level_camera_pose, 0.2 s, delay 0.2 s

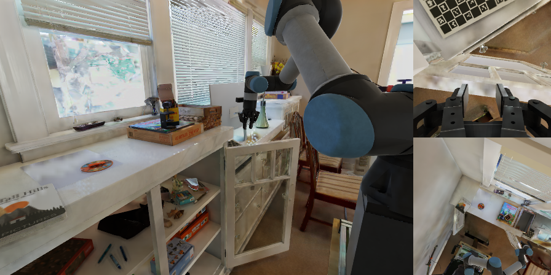R 230 271 1133, -5 100 7, 91 2 41, 32. Camera 270, -1 28 96, 100 4 0
R558568533495600507591502541032

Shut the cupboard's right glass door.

R565596542498600508598500522032
